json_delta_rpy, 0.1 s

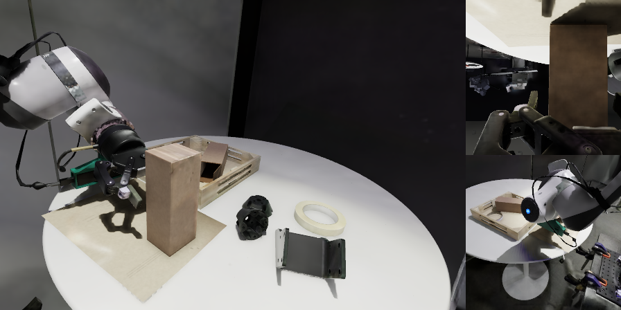R 437 -109 86, -9 -92 -37, 99 -10 0, 84. Camera 181 -375 313, 82 45 -36, 51 -85 12

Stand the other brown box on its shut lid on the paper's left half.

{"arm": {"position": {"x": 4.4, "y": 8.0, "z": 8.2}, "rotation": {"roll": 1.0, "pitch": -0.5, "yaw": -0.9}}}
